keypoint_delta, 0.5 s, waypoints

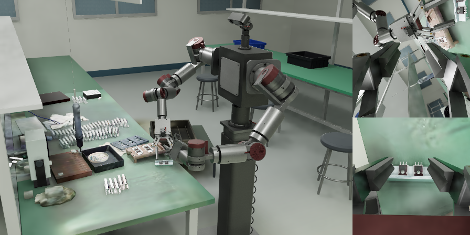R -63 827 1670, 5 81 -59, -100 0 -8, 54. L -38 690 1561, -32 13 94, -44 86 -27, 40. Camera 871, 0 34 94, 100 0 0

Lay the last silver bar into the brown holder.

R501507500503499497494498498 L501504500503497501499504498
